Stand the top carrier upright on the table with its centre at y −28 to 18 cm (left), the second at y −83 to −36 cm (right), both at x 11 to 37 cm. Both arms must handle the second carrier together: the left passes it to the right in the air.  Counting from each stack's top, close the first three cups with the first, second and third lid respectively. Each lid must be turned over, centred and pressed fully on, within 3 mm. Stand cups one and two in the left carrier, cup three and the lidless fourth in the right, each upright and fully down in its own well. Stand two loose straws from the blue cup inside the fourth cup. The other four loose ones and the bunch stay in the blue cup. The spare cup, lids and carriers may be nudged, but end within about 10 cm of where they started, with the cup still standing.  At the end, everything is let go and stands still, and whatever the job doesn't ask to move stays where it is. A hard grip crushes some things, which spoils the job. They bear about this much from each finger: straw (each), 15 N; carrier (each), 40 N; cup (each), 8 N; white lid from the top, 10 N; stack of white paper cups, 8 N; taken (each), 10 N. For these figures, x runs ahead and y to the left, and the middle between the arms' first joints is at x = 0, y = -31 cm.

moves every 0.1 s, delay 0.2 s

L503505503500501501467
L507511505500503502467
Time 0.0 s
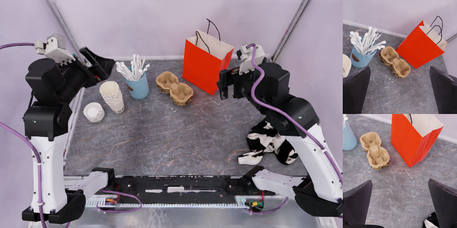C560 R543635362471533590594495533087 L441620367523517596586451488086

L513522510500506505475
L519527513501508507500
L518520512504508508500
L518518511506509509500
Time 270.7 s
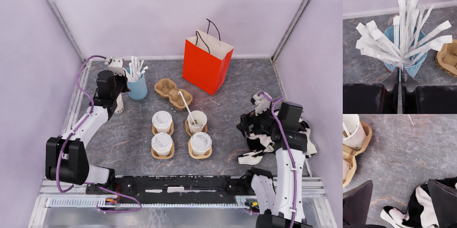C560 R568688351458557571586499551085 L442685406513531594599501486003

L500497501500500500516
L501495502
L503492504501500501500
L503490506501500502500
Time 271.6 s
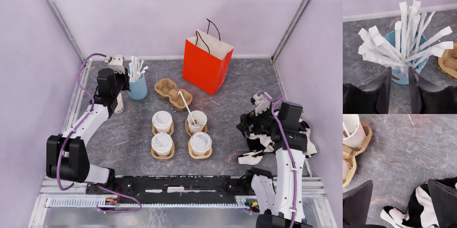C560 R568688351458557571586499551085 L441684408512530595599502487024

L502496500
L502496500
L503496500
L502496500
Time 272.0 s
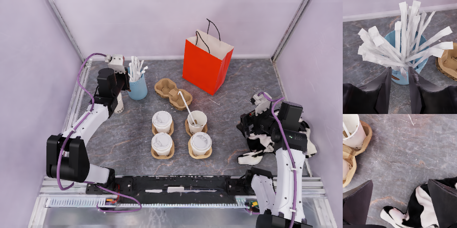C560 R568688351458557571586499551085 L442684408512531595599502487024

L502497500
hold
hold
hold
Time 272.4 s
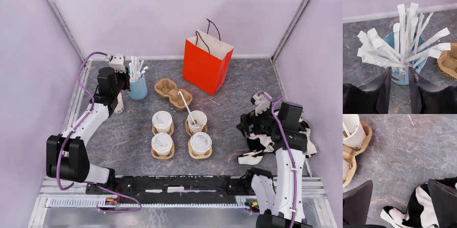C560 R568688351458557571586499551085 L442683408512531594599503486024

hold
hold
L500499500500500500482
L500499500500500500482
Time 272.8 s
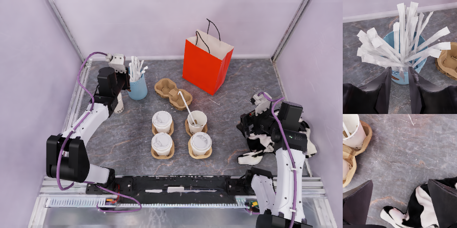C560 R568688351458557571586499551085 L442683408512531594599503486024

L500499500500500500488
hold
hold
hold
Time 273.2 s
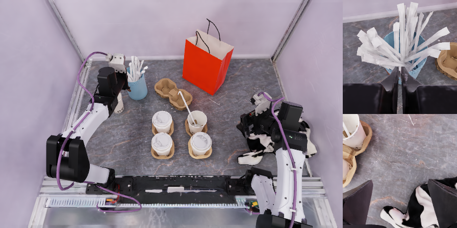C560 R568688351458557571586499551085 L442683408512531594599503486004

L500498499
L500496498
L500490495499500500500
L499485492498500500500
L499476489
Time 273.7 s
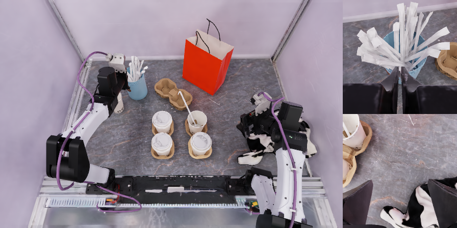C560 R568688351458557571586499551085 L442683408512532594599503486004

L499470486499500500500
L499464484
L499463483
L498464483
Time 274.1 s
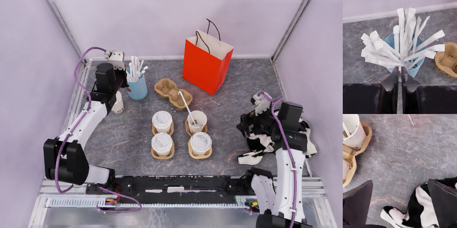C560 R568688351458557571586499551085 L442677406512533594599503486004

L498467482
L498468483
L498468483
L498468484
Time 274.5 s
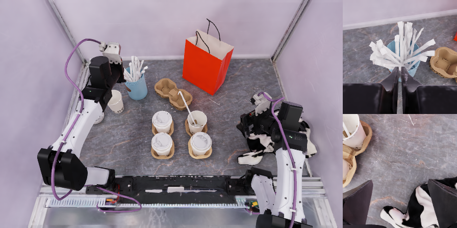C560 R568688351458557571586499551085 L442665403512532594599503486004

L499469483
L499469483499500500500
L499470483
L498471484
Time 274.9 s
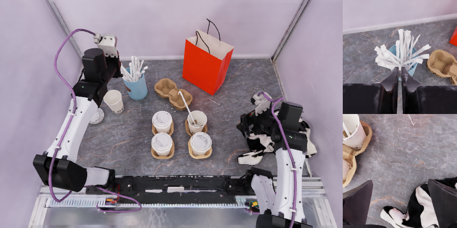C560 R568688351458557571586499551085 L442653400512532594599504486004

L498472485499499499500
L499480487
L499491488
L500500483497500500500
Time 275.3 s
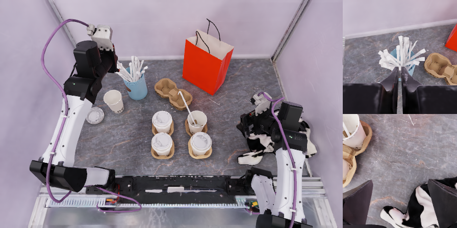C560 R568688351458557571586499551085 L442642397513529595599504486004

L502502477
L511501471
L518500466500499499500
L527505467501498498500
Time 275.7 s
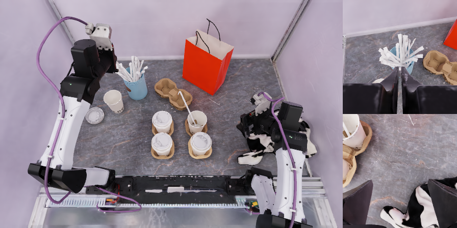C560 R568688351458557571586499551085 L443639393513531594599505485004

L530513471499496498500
L523516481498495498500
L522515484499493498500
L522514483500492498500
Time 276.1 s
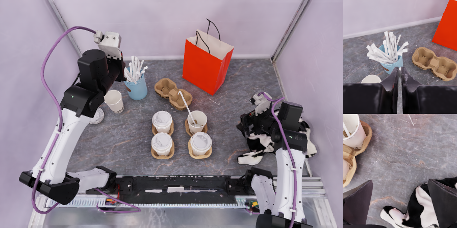C560 R568688351458557571586499551085 L454637382517528595598505480004

L524512481501493498500
L528508479502494497500
L525506481503492496500
L525505482503492496500
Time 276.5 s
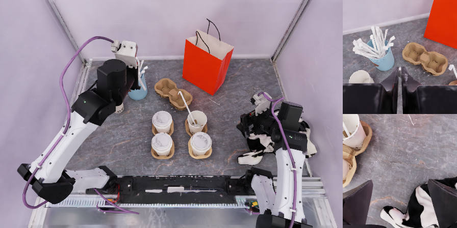C560 R568688351458557571586499551085 L465640376518528594598507480004

L527507483503492496500
L528509485502491497500
L529511486502492498500
L530510486502492498500
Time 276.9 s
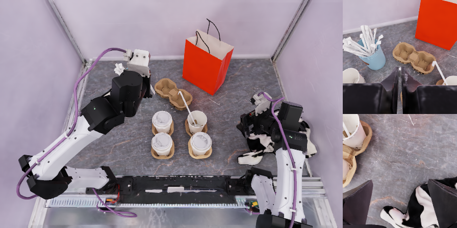C560 R568688351458557571586499551085 L476639368518525595598506480004

L530505484503492497500
L528501484503492495500
L529500483503492495500
L528503483503492496500
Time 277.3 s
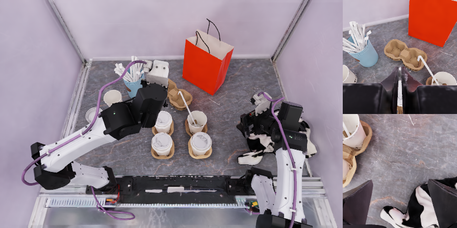C560 R568688351458557571586499551085 L488643362517524596598508481004

L527506483503493498500
L528510482503493499500
L528511482503493499500
L527510483503493499500
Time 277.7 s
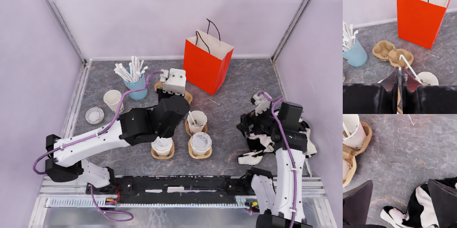C560 R568688351458557571586499551085 L500642355516520597598505482004

L527512482503494499500
L526513483503494500500
L524513484503494500500
L515511489502494501500
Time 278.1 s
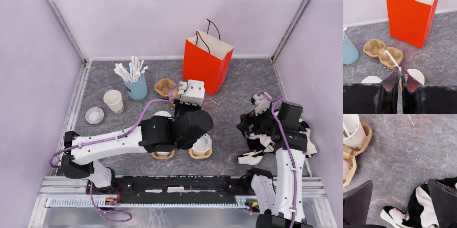C560 R568688351458557571586499551085 L512644348515518597599504484004

L510511492502495501500
L506510493502495501500
L507509493503495501500
L508509493503496502500
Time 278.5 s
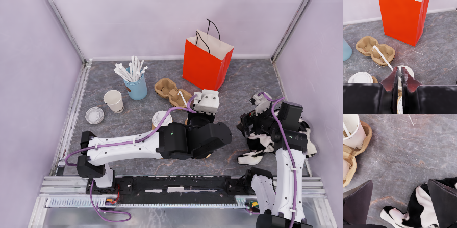C560 R568688351458557571586499551085 L520647344514517598599504485004

L506510495503496503500
L502509497502496503500
L500506499502496502500
L499506499502496502500
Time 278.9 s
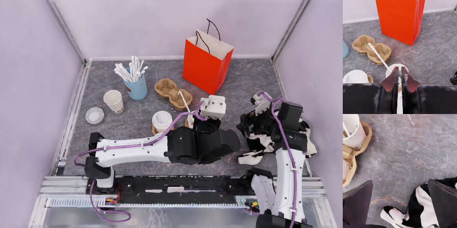C560 R568688351458557571586499551085 L524649341514516598599503485004

L500507498503496502500
L501508497503497503500
L500508498503497503500
L498506500502497503500
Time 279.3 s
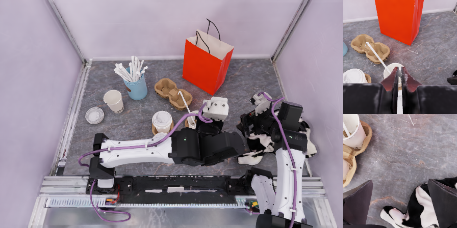C560 R568688351458557571586499551085 L526649340513516598599503486004

L496504502502496502500
L496504502502496502500
L495505502502497503500
L494506502502497503500
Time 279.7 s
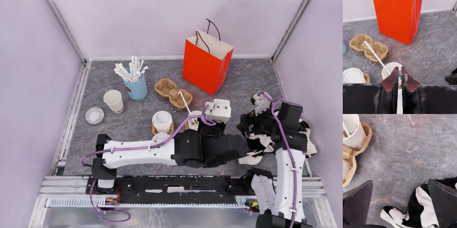C560 R568688351458557571586499551085 L527649339513515598599502486004

L495505502502497503500
L496506502502498503500
L498506501501499503500
L500505501
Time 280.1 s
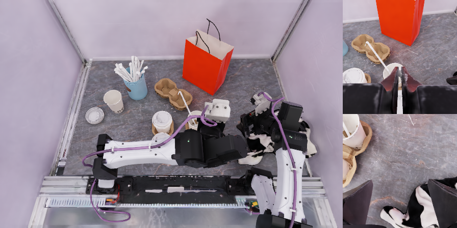C560 R568688351458557571586499551085 L526649339511514598599503488004

hold
hold
hold
L500503501
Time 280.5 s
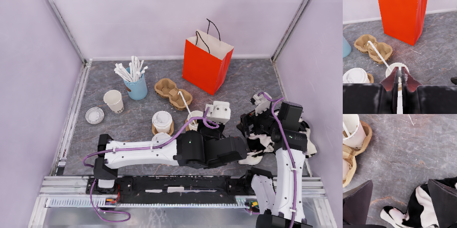C560 R568688351458557571586499551085 L526651340510514599599506489004

L500507502
L500517504
L499521505
L498523507500500496500
L497521509500500494500
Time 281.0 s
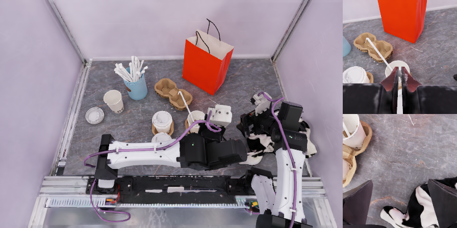C560 R568688351458557571586499551085 L527657340510514599599509489004

L497518510499500492500
L498517510499501491500
L500507508499501491500
L501506506499502491500
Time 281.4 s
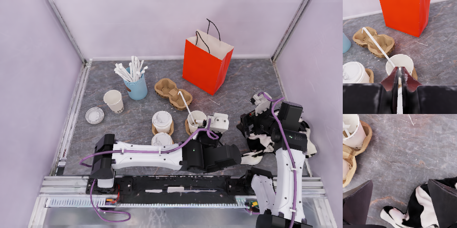C560 R568688351458557571586499551085 L526670341509514599599513490004

L504502505499502491500
L502504505498502492500
L502504505498502494500
L502502505498502494500
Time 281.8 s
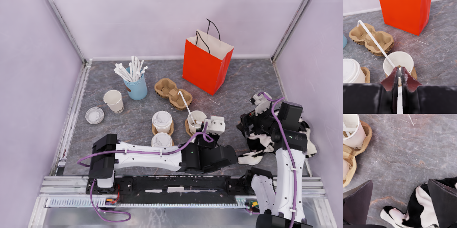C560 R568688351458557571586499551085 L526676343508512599599511490004

L502503504498503495500
L502502503498503496500
L502501503498503496500
L502500503498502496500
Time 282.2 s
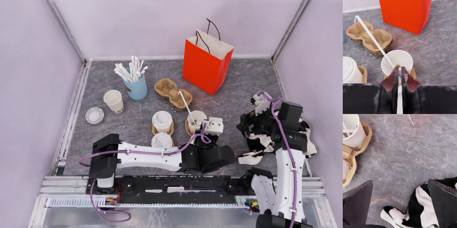C560 R568688351458557571586499551085 L526680344508512599599509491004

L502500503498502496500
L502500502498502496500
L502500502498503497500
L502499502498503497500
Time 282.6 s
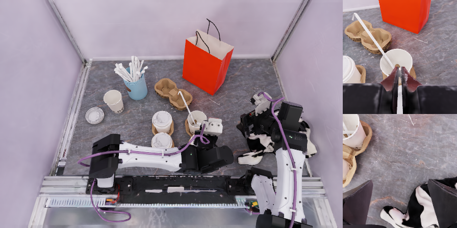C560 R568688351458557571586499551085 L526681344508512599599508491004

L502497502498503497500
L502495502498502497523
L502495502498502497523
L501495502498502498517
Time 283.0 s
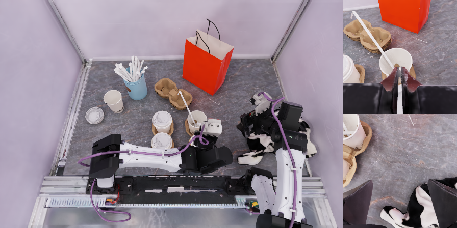C560 R568688351458557571586499551085 L526682344509512599599507490007

L501495502498502498500
L501495501498502498500
L500494500
L500495499
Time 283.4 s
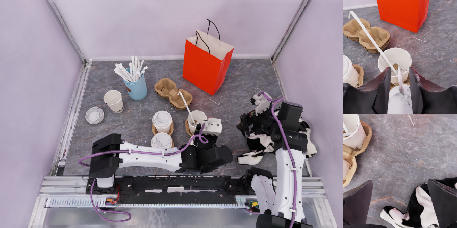C560 R568688351458557571586499551085 L526682345510513599599507489026

L500497499
hold
hold
hold
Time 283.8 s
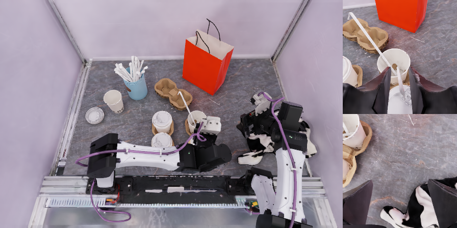C560 R568688351458557571586499551085 L526681345511514598599505488026

hold
L502499500
hold
hold
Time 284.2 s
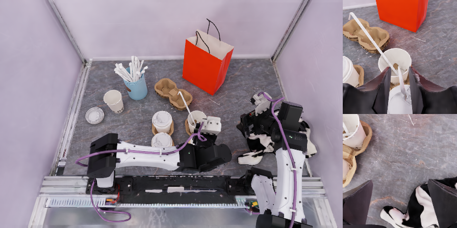C560 R568688351458557571586499551085 L526681345511514598599506488026

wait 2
L501497500
L500492500
L500482500
L499475500
L493473498
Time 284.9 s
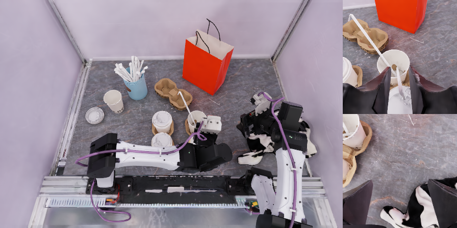C560 R568688351458557571586499551085 L527679345511514598599504488026

L487474496
L475478490500500503534
L469478487500500502534
L467480486501499501525
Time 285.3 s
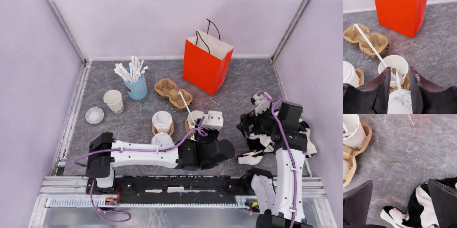C560 R568688351458557571586499551085 L526672345511514598599504488031

L470483486
L473490490502498503500
L477494492502498504500
L480494493502498504500
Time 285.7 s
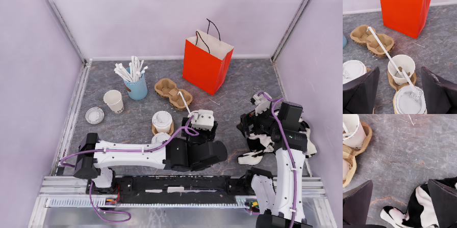C560 R568688351458557571586499551085 L519665341512515598599502487060

L482493494502498503500
L483492495
L486492497
L486491497
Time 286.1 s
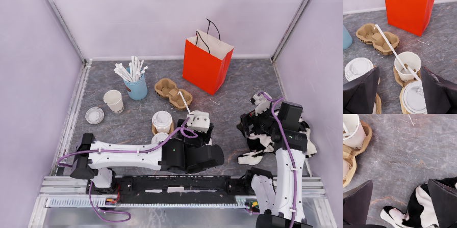C560 R568688351458557571586499551085 L515665339512516598599504487060

L486491496
L488491496
L489492497503499500500
L491492498503499500500
